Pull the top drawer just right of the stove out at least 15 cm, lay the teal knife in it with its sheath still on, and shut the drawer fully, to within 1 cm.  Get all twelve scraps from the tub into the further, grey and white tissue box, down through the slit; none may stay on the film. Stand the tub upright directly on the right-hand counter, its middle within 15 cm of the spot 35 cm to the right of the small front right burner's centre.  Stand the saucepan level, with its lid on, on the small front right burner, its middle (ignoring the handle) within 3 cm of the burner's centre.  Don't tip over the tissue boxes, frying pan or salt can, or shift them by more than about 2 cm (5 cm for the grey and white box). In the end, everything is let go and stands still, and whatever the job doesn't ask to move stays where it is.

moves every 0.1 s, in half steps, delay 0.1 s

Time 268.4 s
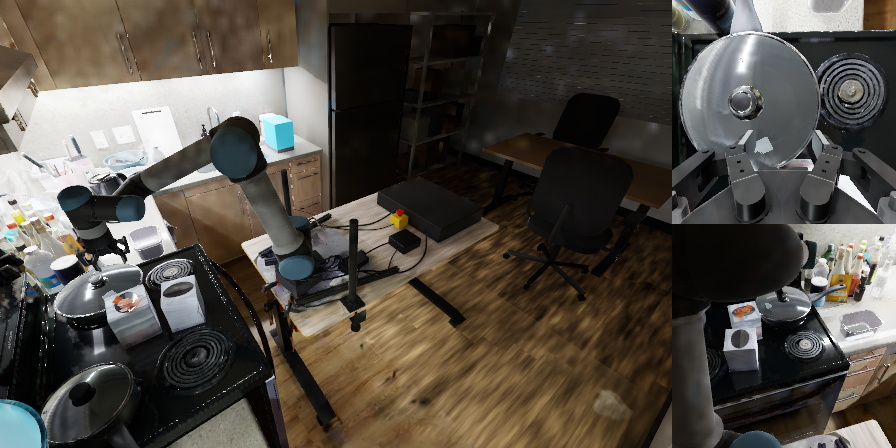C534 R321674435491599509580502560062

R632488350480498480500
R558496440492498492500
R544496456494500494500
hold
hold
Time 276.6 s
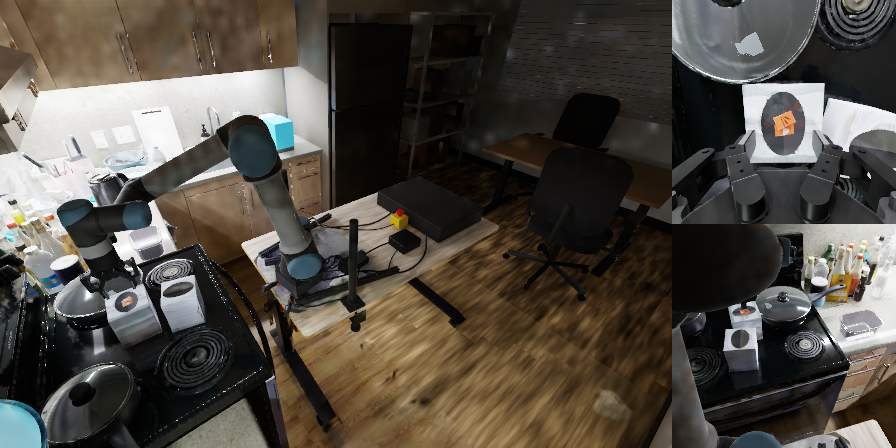C534 R337674417501600500580499560062

R500488496
R498494498
R498496498
hold
hold
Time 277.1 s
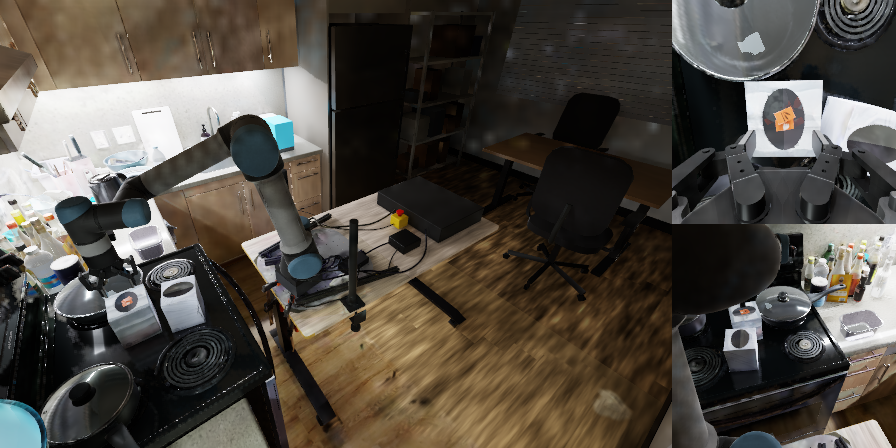C534 R337673417500600500580500560062

hold
R498510500500498500460
R498522500500496500460
R498534502500496500460
R500534504500498500472
R502536502500500500488
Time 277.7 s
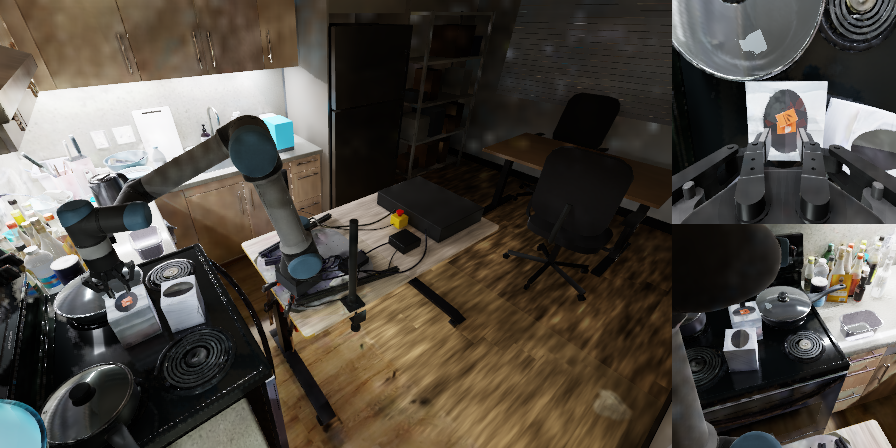C534 R337676417499600500579500561021

R502538502
R502534502
R502532502
R502534502
R502542504
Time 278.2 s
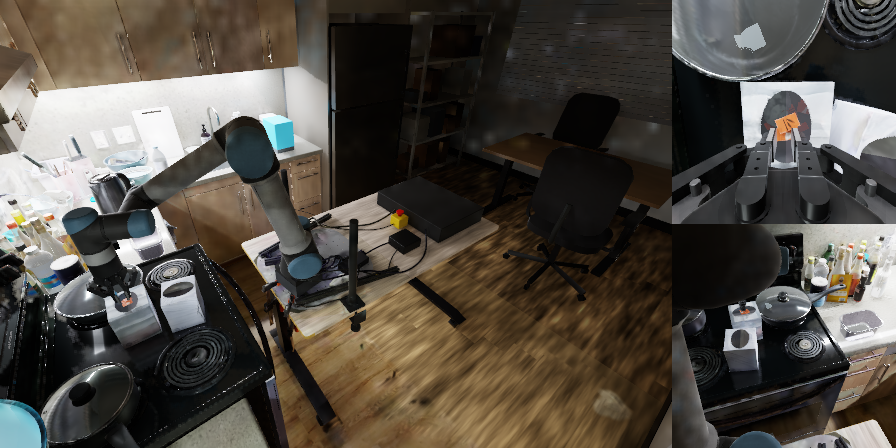C534 R337682417499600500579501561018

R502542504
R504542502
R502536502
R504524502
R502514504
